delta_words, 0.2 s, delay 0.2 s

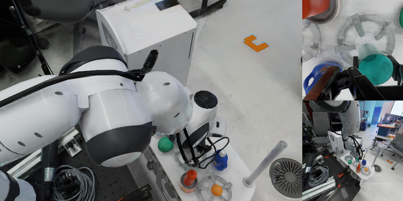R 164 1030 446, 2 100 1, -58 0 81, 47. Camera 1133, 0 84 54, 100 0 0

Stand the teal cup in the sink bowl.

R left 10 up 10 near 4 tipnear 1 tipleft 2 close 41
